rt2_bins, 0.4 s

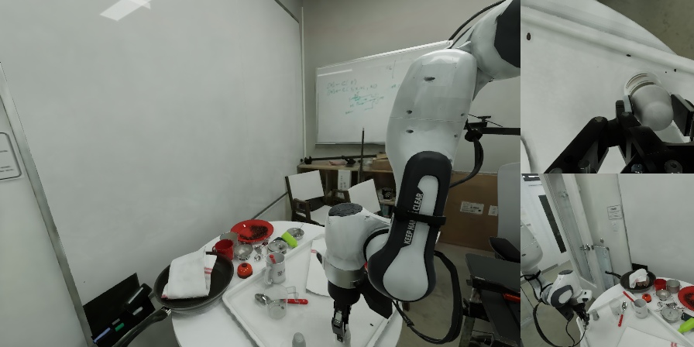R 484 103 106, -1 0 -100, 0 100 0, 38. Camera 405 559 647, 54 -81 -25, -84 -54 -6

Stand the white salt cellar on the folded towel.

0 143 98 134 128 128 125 255
